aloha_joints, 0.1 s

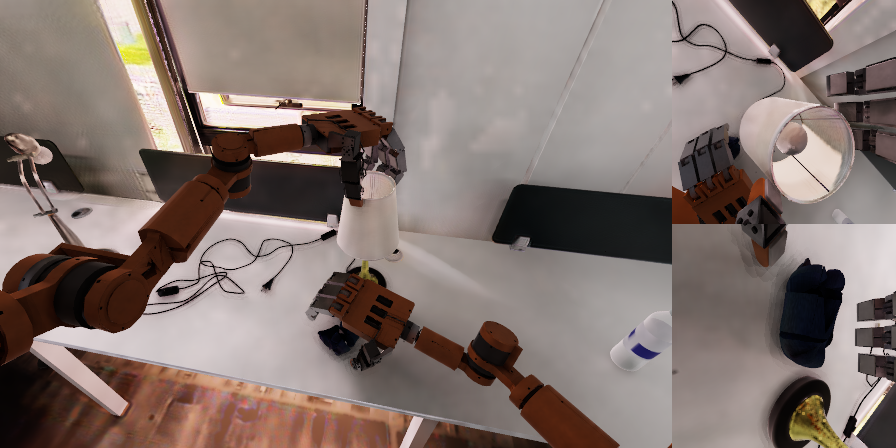R joints 124 -78 -133 -59 -36 -34 55, 496 -33 37, 1 -1 -100, -99 -13 0, 109, tips -129 -33 146, -218 -157 115, -195 -189 112, -168 -215 99. L joints -152 -104 -85 32 -76 -46 -102, 681 -61 372, -22 9 -97, 95 -22 -24, 80, tips -128 41 142, -187 154 120, -156 178 123, -114 188 116. Torso joints 641. Base. Camera 85 0 786, 75 0 -66, 0 -100 0
[-2.649, -1.819, -1.486, 0.553, -1.322, -0.806, -1.776, 0.66, -0.128, 0.041, 0.142, -0.187, 0.154, 0.120, -0.156, 0.178, 0.123, -0.114, 0.188, 0.116, 2.172, -1.358, -2.317, -1.025, -0.627, -0.594, 0.956, 0.96, -0.129, -0.033, 0.146, -0.218, -0.157, 0.115, -0.195, -0.189, 0.112, -0.168, -0.215, 0.099, 0.641, 0.000, 0.000, 0.000]

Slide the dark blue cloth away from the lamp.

[-2.649, -1.819, -1.486, 0.553, -1.322, -0.806, -1.776, 0.65, -0.128, 0.041, 0.143, -0.187, 0.154, 0.120, -0.156, 0.178, 0.124, -0.114, 0.187, 0.116, 2.172, -1.362, -2.315, -1.013, -0.625, -0.599, 0.949, 0.88, -0.130, -0.035, 0.144, -0.208, -0.150, 0.121, -0.185, -0.182, 0.118, -0.159, -0.208, 0.105, 0.641, 0.000, 0.000, 0.000]
